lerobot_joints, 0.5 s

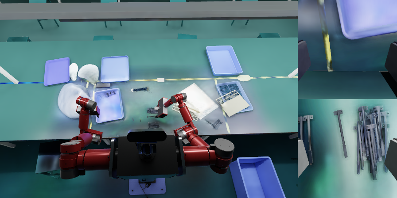R joints 146 -112 82 48 -164 94 -60, 437 -99 83, 4 42 -91, 100 -8 0, 78. L joints -116 -90 106 -116 -10 138 -22, 387 429 157, 3 -1 -100, -1 -100 1, 78. Camera -139 6 1376, 48 -3 -88, -4 -100 1
{"right_j1.pos": 145.8, "right_j2.pos": -112.3, "right_j3.pos": 82.1, "right_j4.pos": 47.7, "right_j5.pos": -163.8, "right_j6.pos": 94.0, "right_j7.pos": -59.8, "right_grip.pos": 100, "left_j1.pos": -115.5, "left_j2.pos": -90.2, "left_j3.pos": 106.1, "left_j4.pos": -115.8, "left_j5.pos": -10.5, "left_j6.pos": 138.1, "left_j7.pos": -22.2, "left_grip.pos": 100}

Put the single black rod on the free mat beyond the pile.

{"right_j1.pos": 143.7, "right_j2.pos": -105.4, "right_j3.pos": 86.0, "right_j4.pos": 33.6, "right_j5.pos": -146.4, "right_j6.pos": 82.4, "right_j7.pos": -83.0, "right_grip.pos": 39, "left_j1.pos": -115.5, "left_j2.pos": -90.2, "left_j3.pos": 106.1, "left_j4.pos": -115.8, "left_j5.pos": -10.5, "left_j6.pos": 138.1, "left_j7.pos": -22.2, "left_grip.pos": 100}
